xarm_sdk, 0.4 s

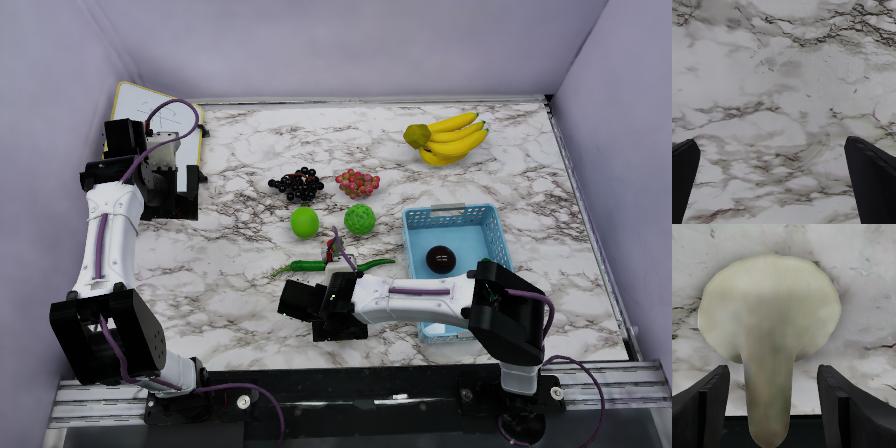R 130 28 38, 34 -2 -94, 2 -100 3, 53. L 333 355 173, 45 -2 -89, -3 -100 1, 89. Camera -145 47 964, 49 -2 -87, -3 -100 0
right.set_servo_cartesian([129.7, 28.0, 38.0, 178.3, -19.7, 1.8])
right.set_gripper_position(507)
left.set_servo_cartesian([332.6, 355.4, 173.1, 179.6, -27.1, -1.4])
left.set_gripper_position(850)

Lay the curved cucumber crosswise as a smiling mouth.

right.set_servo_cartesian([130.0, 28.5, 67.0, 179.1, -19.7, 1.5])
right.set_gripper_position(510)
left.set_servo_cartesian([332.7, 355.2, 173.1, 179.5, -27.1, -1.4])
